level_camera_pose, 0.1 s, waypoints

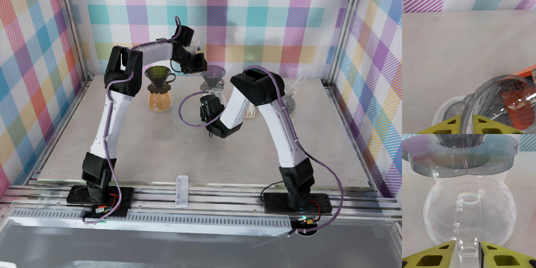R 47 788 1134, 2 25 97, 100 0 -2, 15. L 6 672 1235, 53 65 55, 85 -39 -36, 7. Camera 843, 0 63 77, 100 0 0
R512697534502525597600500498015 L502668559553565555585461464007

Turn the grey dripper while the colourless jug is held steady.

R512697534502526597600499498000 L502668558543564564589460480000
